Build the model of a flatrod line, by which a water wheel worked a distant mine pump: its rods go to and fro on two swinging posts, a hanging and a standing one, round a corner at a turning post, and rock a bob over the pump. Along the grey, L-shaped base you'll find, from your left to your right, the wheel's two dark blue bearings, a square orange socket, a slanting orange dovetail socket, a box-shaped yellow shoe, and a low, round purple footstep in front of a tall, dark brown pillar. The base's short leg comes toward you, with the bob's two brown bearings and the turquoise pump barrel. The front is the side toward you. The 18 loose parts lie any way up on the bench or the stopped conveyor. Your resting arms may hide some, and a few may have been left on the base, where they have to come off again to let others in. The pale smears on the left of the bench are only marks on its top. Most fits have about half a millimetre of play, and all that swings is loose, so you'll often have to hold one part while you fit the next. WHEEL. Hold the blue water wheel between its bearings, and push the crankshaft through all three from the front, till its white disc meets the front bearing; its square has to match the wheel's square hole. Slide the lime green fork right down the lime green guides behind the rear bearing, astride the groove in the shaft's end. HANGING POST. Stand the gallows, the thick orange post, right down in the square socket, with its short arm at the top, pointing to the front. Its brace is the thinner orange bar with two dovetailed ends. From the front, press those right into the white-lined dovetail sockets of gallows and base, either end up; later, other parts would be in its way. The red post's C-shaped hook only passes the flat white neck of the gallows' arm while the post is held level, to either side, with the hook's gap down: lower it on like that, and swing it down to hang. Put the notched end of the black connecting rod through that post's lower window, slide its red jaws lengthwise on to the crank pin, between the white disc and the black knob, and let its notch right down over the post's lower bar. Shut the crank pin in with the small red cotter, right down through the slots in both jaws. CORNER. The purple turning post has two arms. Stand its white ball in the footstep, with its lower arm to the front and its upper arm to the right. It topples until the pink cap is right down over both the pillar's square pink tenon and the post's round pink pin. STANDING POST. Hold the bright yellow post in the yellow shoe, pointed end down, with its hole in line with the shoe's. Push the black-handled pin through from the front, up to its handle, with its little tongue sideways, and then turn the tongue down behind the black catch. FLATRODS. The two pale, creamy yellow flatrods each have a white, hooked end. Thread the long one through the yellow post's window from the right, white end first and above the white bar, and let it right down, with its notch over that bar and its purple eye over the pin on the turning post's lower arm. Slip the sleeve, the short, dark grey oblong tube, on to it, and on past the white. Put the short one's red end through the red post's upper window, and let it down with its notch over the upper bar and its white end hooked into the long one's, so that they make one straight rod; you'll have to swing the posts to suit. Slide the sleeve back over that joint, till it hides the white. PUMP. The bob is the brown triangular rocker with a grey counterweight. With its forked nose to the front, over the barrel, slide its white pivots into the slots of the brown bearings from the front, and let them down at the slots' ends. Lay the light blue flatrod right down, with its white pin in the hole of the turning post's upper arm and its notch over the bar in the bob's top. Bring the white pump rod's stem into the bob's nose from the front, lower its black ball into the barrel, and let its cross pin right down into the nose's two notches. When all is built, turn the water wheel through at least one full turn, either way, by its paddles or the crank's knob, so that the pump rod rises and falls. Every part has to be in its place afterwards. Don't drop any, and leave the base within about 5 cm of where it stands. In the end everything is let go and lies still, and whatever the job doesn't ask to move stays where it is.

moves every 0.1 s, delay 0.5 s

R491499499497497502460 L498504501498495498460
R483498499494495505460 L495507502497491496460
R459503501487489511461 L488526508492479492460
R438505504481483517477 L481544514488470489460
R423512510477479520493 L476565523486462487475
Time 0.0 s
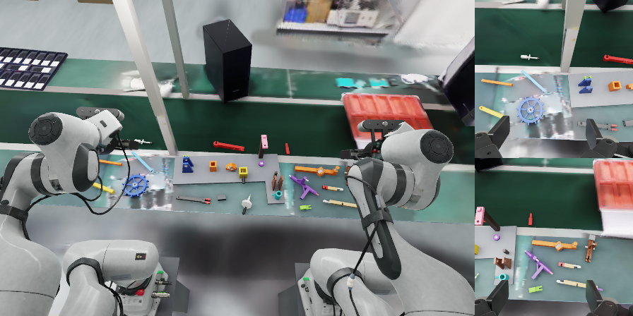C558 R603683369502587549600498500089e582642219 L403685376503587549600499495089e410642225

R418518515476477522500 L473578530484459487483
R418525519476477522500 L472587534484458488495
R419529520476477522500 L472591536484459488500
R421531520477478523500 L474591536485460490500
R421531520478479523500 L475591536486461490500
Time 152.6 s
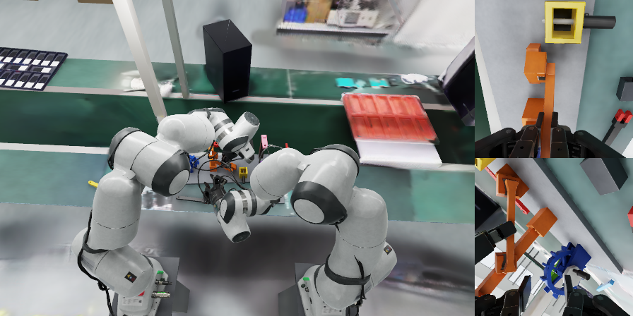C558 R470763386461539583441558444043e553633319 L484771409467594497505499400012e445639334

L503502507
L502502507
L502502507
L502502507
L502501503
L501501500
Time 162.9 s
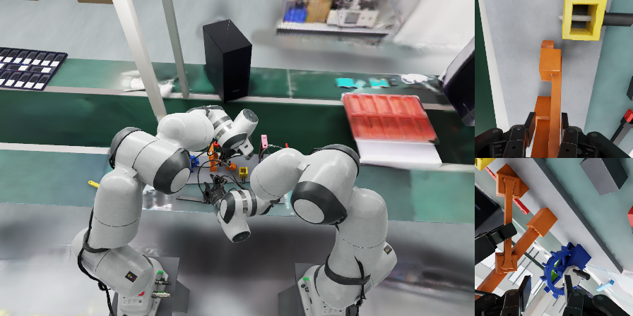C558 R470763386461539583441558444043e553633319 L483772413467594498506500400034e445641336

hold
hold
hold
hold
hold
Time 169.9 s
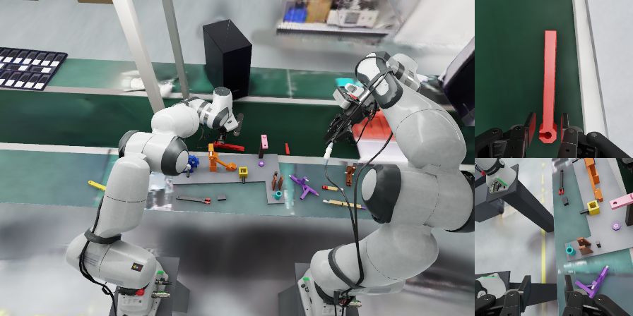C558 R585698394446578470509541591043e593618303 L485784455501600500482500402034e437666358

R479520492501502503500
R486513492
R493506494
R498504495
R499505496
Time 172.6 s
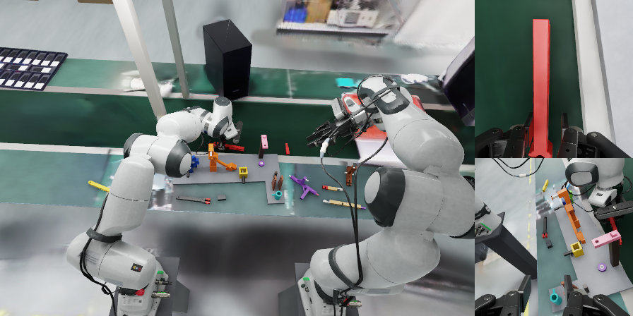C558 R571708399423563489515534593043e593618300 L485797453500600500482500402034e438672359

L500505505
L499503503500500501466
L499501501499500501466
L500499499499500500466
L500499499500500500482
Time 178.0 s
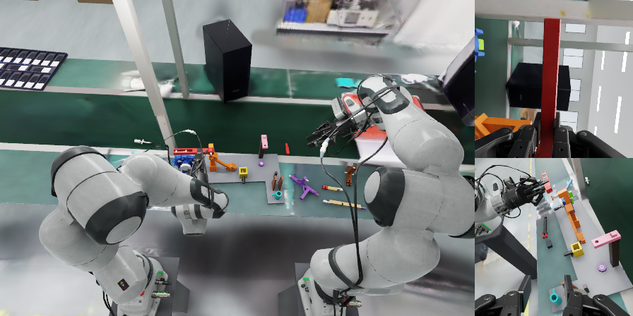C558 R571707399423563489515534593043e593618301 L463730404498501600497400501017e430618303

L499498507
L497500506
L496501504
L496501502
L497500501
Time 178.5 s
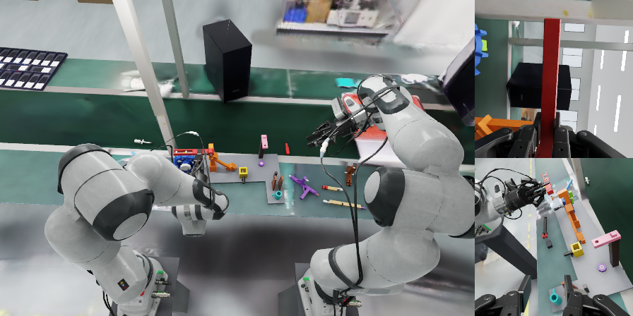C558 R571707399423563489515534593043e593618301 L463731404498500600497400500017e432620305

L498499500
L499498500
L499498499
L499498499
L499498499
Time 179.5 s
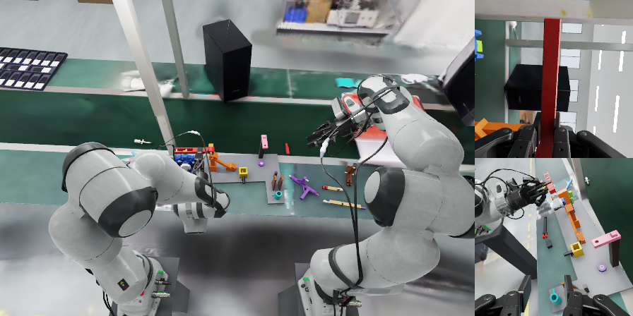C558 R571707399423563489515534593043e593618301 L462731406497499600499400499017e433620307

L500498499
L500501499
L500503499
L500505499499499499490
L500507499
L502507499
L503507499
L503507499
L503507499
L503507499
L503507499
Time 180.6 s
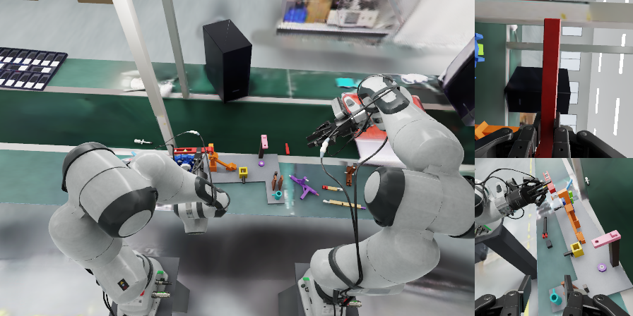C558 R571707399423563489515534593043e593618301 L461732406495499600498400499017e433620307

L502506500
L502505501
L501504501
L501502501
hold
hold
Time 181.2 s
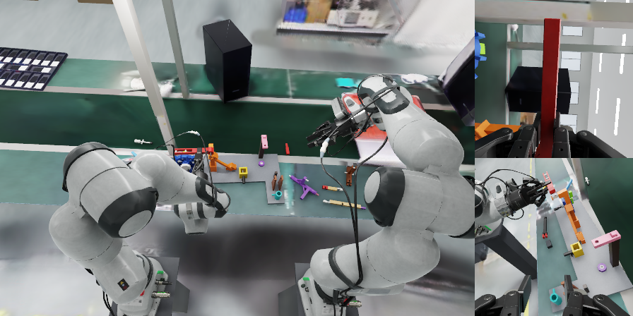C558 R571707399423563489515534593043e593618301 L462732406495499600499400499017e434620307

L499498499
L499498499
L499498499
L499498499
L499498499
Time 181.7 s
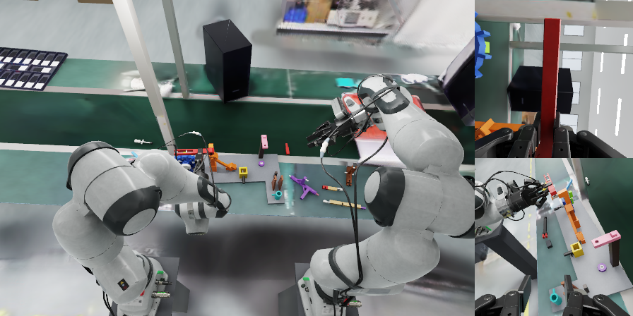C558 R571707399423563489515534593043e593618301 L462734406495500600498400500017e435621308

L499498499
L499498499
L499499499
L499500499
L499502499
L499503499
L499505499
L499506499
L499507500
L499507500
L500507501
L500507502
L501507502
L501507502
L502507502
L502508502
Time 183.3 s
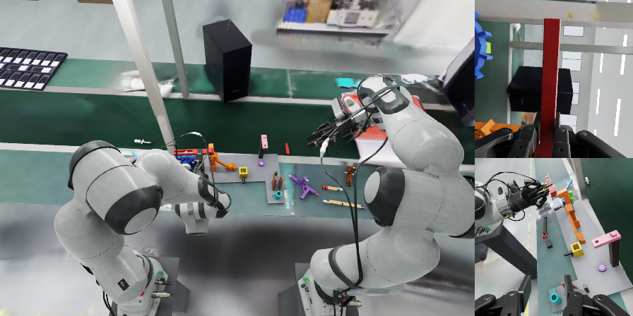C558 R571707399423563489515534593043e593618301 L462734406495500600497400500017e436621308

L502509502
L502510501
L503511501
L503512502
L504514501
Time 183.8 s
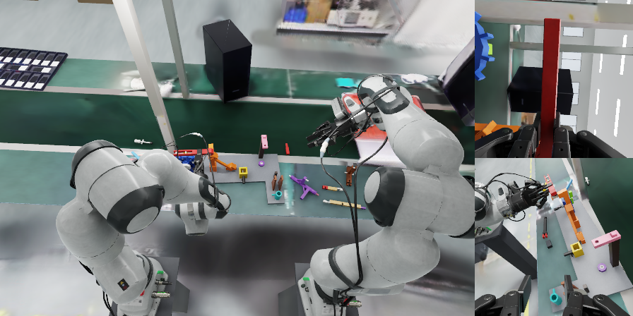C558 R571707399423563489515534593043e593618301 L461735406495500600497400499017e436622309

L504516501
L503517501
L502516501
L502513502
L502509502
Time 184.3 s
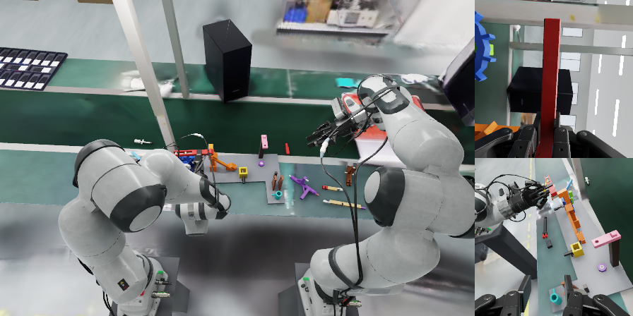C558 R571707399423563489515534593043e593618301 L461736406495499600497400499017e437623310

L502507502
L502505501
L502504501
L502504501
L502503501
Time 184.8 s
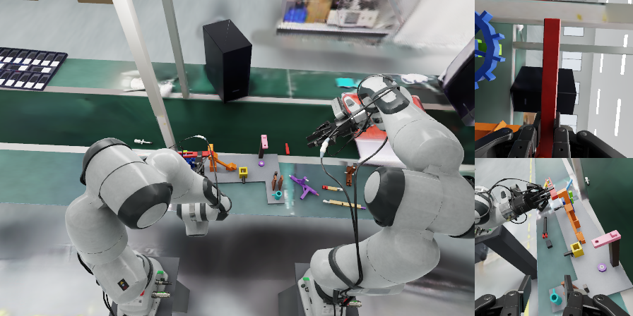C558 R571707399423563489515534593043e593618301 L462739406495500600497400500017e440624312

L502502501
hold
hold
hold
hold
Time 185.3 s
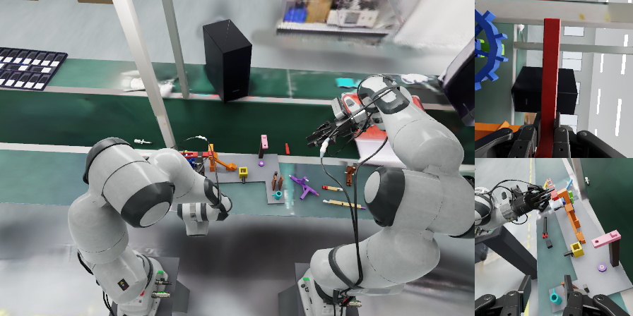C558 R571707399423563489515534593043e593618301 L462740406495500600498400500017e441625313

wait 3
L500503499500501496490
L500505499500501491490
L500507499500501486490
L501508500501501483490
L501509501501501481490
L502509501501500480490
L503510502501500477490
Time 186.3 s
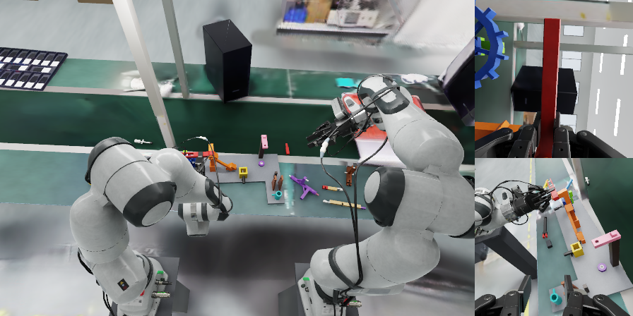C558 R571708399423563489515534593043e593618301 L462741406495499600495400499017e442626314

L503510502501500476490
L504512502502500471490
L506513502502500466490
L508513502502500463490
L509512502502500462490
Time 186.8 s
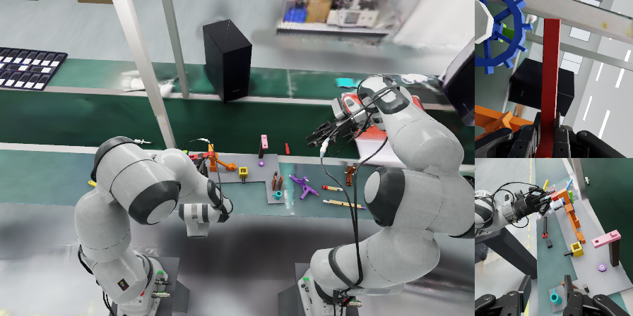C558 R571708399423563489515534593043e593618301 L463743406496500600472404499017e444627316

L510511502501500462490
L511510502501500462490
L512509502501500462490
L513507502501500461490
L513506502501500462490
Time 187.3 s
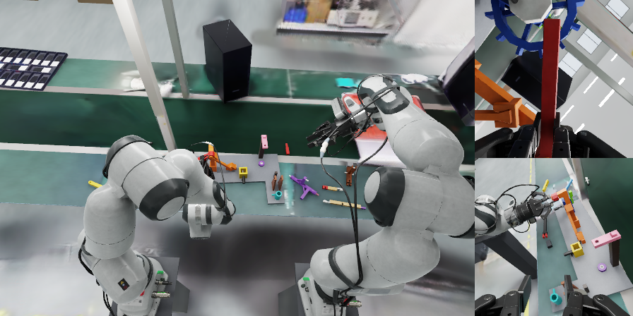C558 R571708399423563489515534593043e593618301 L465747406496499600435424496017e448631319

L513504502501500463490
L511503502501499471490
L508502502501499479490
L505501502500500488490
L502501501500500493490
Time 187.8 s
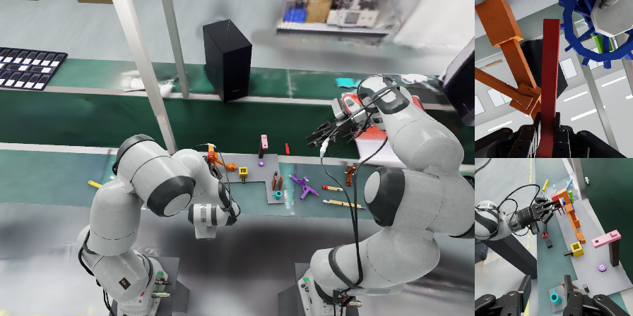C558 R571708399423563489515534593043e593618301 L470751406496499600406466495017e451634322

L501501501500500497490
hold
hold
hold
hold
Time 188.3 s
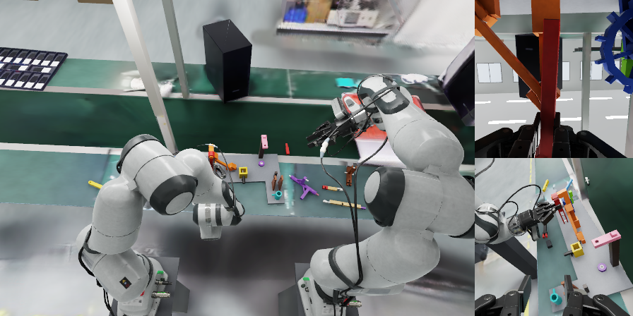C558 R571708399423563489515534593043e593618301 L473751407495498600400496495017e452636324

hold
hold
hold
hold
L500501501500500500522
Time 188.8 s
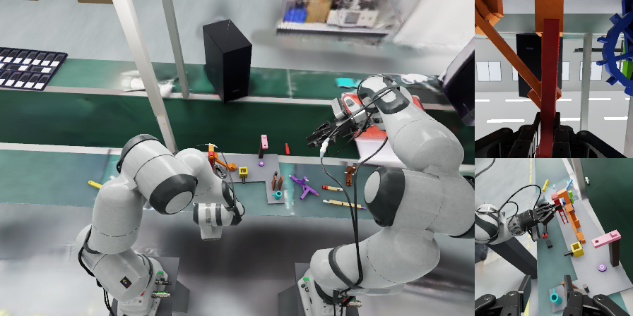C558 R571708399423563489515534593043e593618301 L473751407495498600400498495017e452636324

L500500501500500500522
L500500501500500500522
L500500501500500500514
L500498502
L500496502
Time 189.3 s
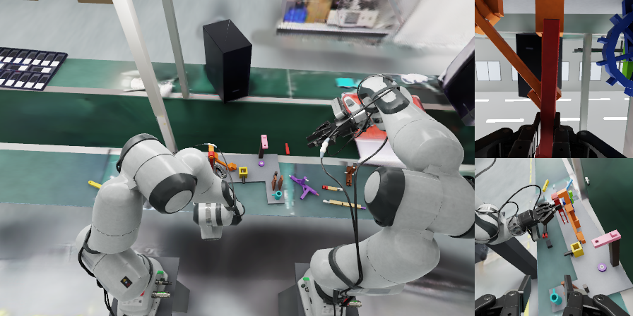C558 R571708399423563489515534593043e593618301 L473751407494498600400498494017e451636325

L499495501
L499496501
L499496500
L500496500
L500496500
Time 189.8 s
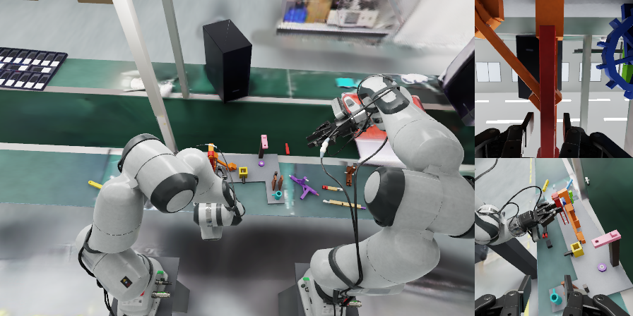C558 R571708399423563489515534593043e593618301 L473753407494499600400498494039e452637325

L500496500
L500496500
L500496500
L500497500
L500497500
L499498499
hold
hold
L499501498
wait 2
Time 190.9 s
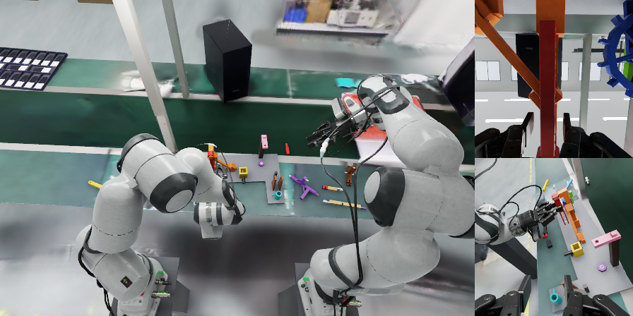C558 R571708399423563489515534593043e593618301 L473752407494498600400499494039e451637325

hold
hold
hold
R502502504497502497495 L501500497
R505504508493504494495 L501500493
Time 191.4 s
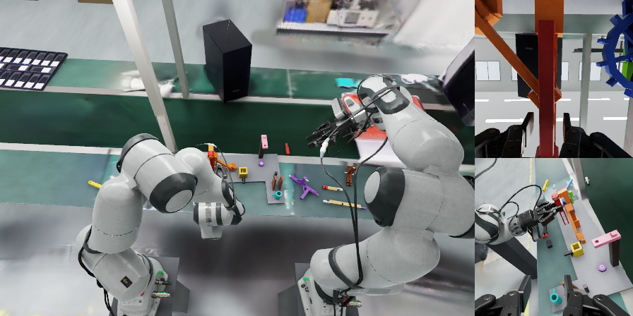C558 R571708399423563489515534593043e593618301 L473752407494498600400498494039e451636325

R508514520486510486495 L501500486
R510525532480515479500 L502500480
R508541545477519473500 L502499471500499500500
R505554553476522471500 L500497463500496500500
R502568559478524469500 L496495458496486505500
R501577562480526469500 L492494456492477510500
R500584564484527470500 L491493458486469515500
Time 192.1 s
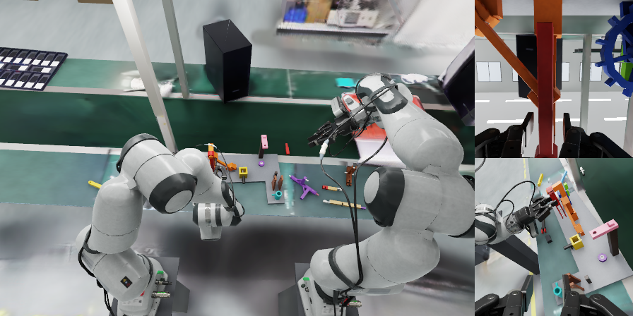C558 R573708400428568488525541588038e593618302 L473752406495499600400498495039e452636324

R500588564488528470500 L492495461482465516500
R499590563492528472500 L492499467477462514500
R499591561496528474500 L490504470474461512500
R499591558500527478500 L489510472471461509500
R501592556503526480500 L488514473468460506500
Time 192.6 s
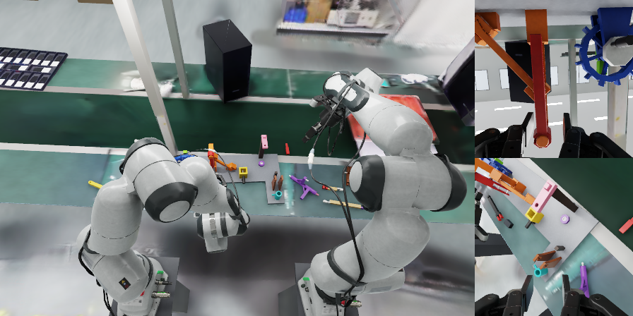C558 R575726416456589485567543560038e589623315 L471752392481503598402490482039e453634319

R502589550505523483500 L487517474466461502500
R503586545506520485500 L488519475465461498500
R504569534505515490500 L489521476465462493500
R504553525504510493500 L491522476465463489500
R506533516502506496500 L493523477466464484500
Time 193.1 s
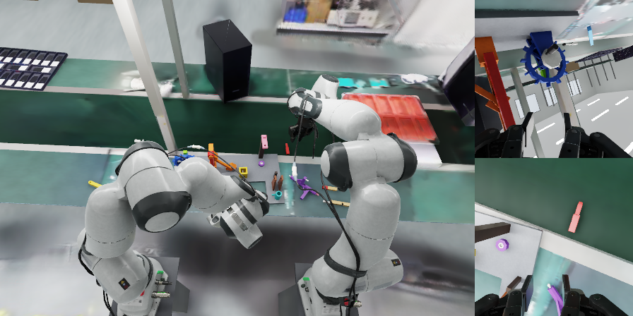C558 R573757436484598490595518526038e580637335 L465748380438519576424464446039e451631315

R506519509501503498500 L494523477468465480500
R505511505 L495522479471466475500
R504509503 L495520481474467471500
R503511501 L495519484479468466500
R503512500 L495517486483469464500
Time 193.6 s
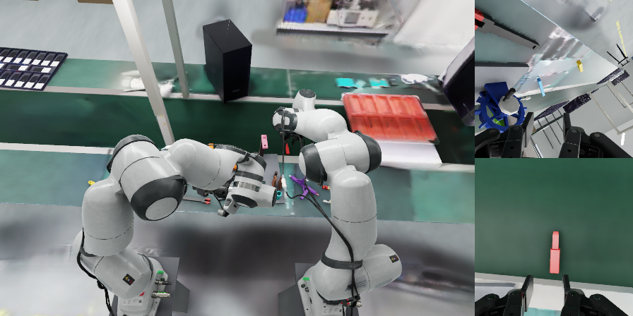C558 R572781449498600499600502505038e572652347 L457752372414544526451443435039e446631320

R503512499 L493518487490470462500
R503510500 L493518488495471461500
R502507502 L493519491503472461500
R501502503 L493520494509472462500
R500499502 L493521499516471466500
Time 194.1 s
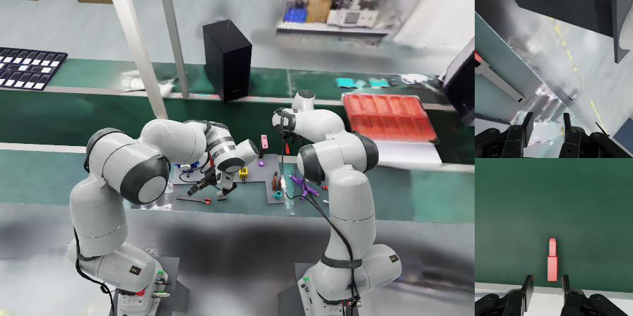C558 R572782451499600501600501503038e572655348 L452759367434570474458436435039e434628324

R500498501 L492522504521471470500
L493524511524472477500
L493525516524473483500
R499499498 L496521516519479489500
R499499498 L500518515513484494500
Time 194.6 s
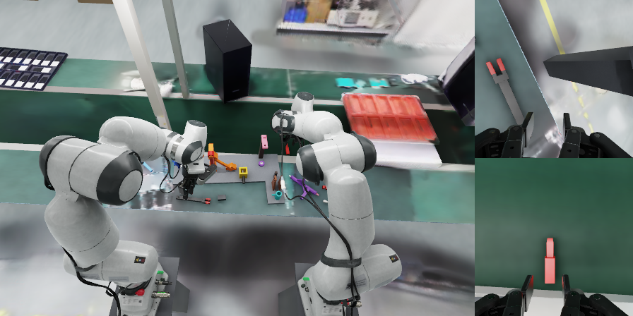C558 R573786451500600500600500503038e571656349 L448768366489591459458459419039e421622317

R499499498 L505511511507491497500
R499499498 L509508509502495497500
R499499498 L510507506500497497500
R499499498 L510507505499498497500
R499499498 L510508504499498497500
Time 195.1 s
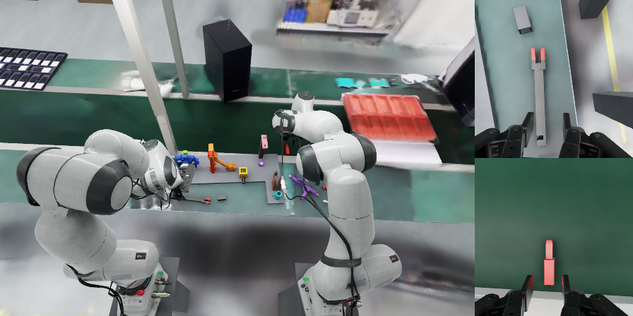C558 R573785451500600500600500503038e571656349 L443777371523597491482496402039e418619310

R499499498 L510508504498498497500
L509507504498498497500
L507506506
L504504505
L502502503
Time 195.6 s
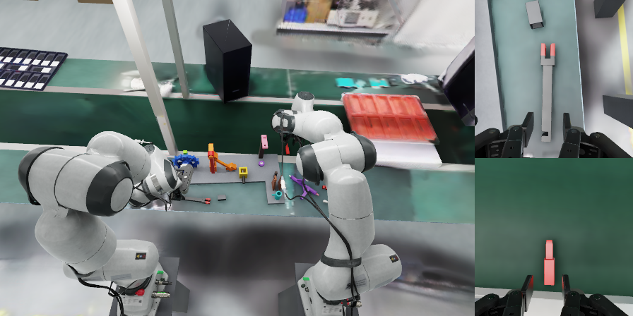C558 R573785451500600500600500503038e571656349 L442777373524597498486501401039e418619310

hold
L500498500
L500497499
L500497498
L500497498
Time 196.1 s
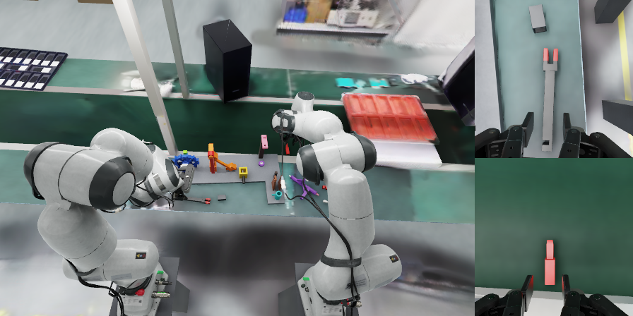C558 R573785451500600500600500503038e572656349 L445779373526596497488500401039e418620313

L500497498
L499497499
L499497499
L499497499
L499497499
L499497499
L499497498
L499498498
